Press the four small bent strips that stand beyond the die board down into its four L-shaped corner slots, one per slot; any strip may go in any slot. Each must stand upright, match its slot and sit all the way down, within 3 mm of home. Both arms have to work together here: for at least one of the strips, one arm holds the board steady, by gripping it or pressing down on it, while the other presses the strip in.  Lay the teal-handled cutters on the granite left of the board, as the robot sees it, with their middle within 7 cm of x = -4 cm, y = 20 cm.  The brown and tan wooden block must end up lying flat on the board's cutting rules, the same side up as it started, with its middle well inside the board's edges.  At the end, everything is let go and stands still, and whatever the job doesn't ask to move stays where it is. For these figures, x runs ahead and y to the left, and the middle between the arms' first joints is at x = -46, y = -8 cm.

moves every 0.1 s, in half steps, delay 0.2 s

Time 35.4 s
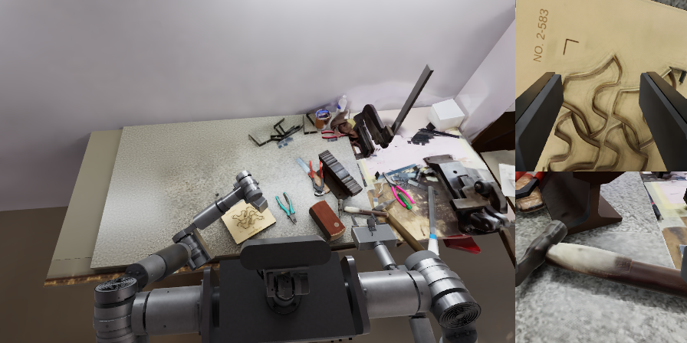C557 R601789379493540591600497509080e623759230 L483793395510599512572501431036e418751342

L353508638515468491500e382468524
L422500563507484498500e444482511
L476500514
hold
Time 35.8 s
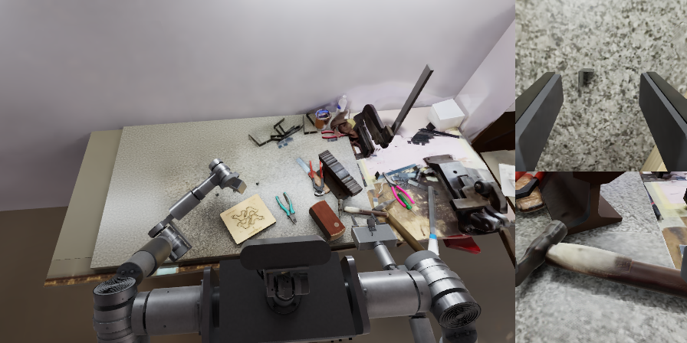C557 R601789379493540591600497509080e623759230 L459797420514597522584500447036e399747346

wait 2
L503520500500502500500e501506496
L507556501500506500500e506516487
L507564498499508502500e507518485
L502536494e505510491
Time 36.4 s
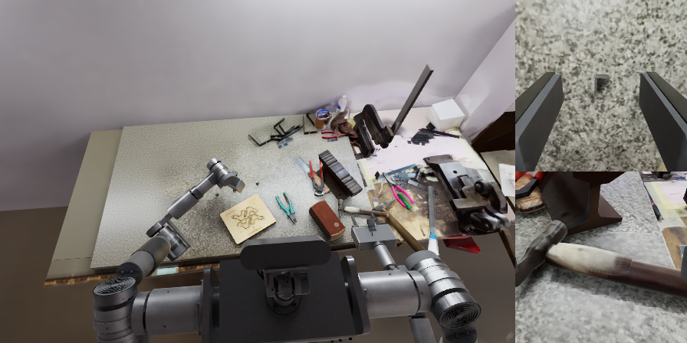C557 R601789379493540591600497509080e623759230 L459800422514596523584500446036e398747346

L503508497
L502500501
hold
hold
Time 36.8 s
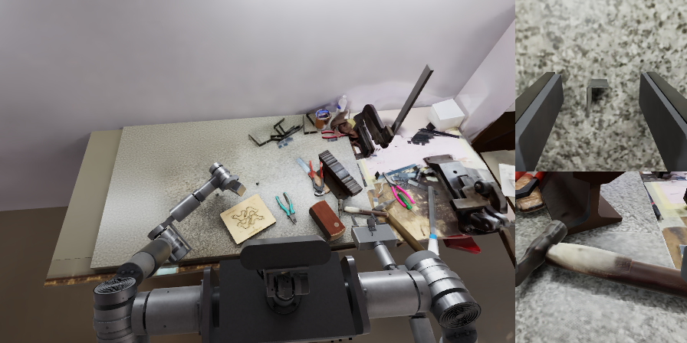C557 R601789379493540591600497509080e623759230 L459806421514597522583501444036e399749345

hold
L500500500500500500470
L500500500500500500470
L500500500501500498489
hold
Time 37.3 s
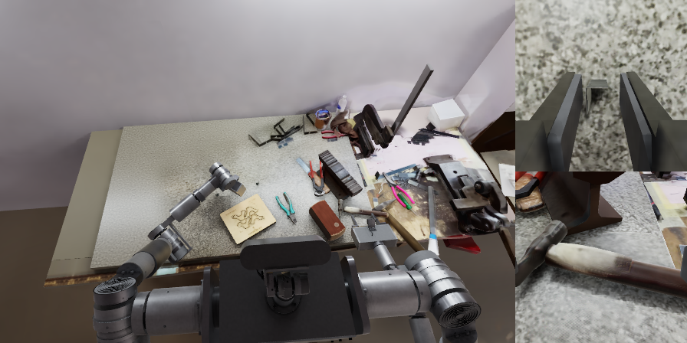C557 R601789379493540591600497509080e623759230 L459806421514597522583501444013e399749345

hold
hold
L500488500
L500476500
L521466481499514502500
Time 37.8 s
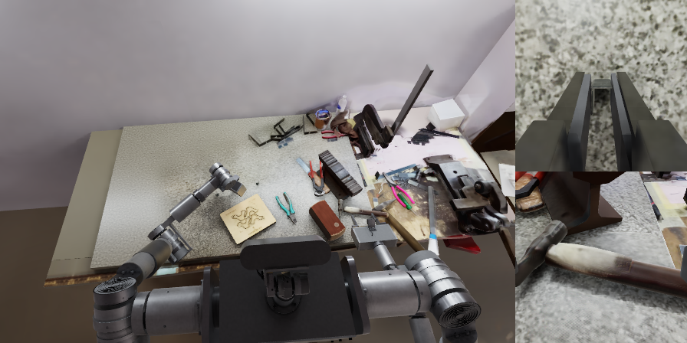C557 R601789379493540591600497509080e623759230 L460806421515596522583500444009e399749345

L543458463497528503500
L550454458499532502500
L551454459499532502500
L529474477500518500500
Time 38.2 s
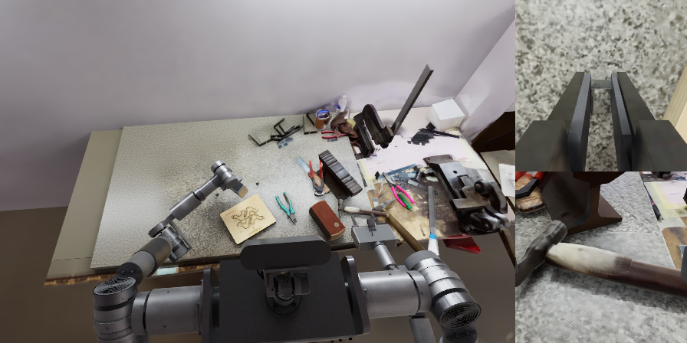C557 R601789379493540591600497509080e623759230 L464799416515597518574501433009e400747346

L510490498
hold
hold
hold
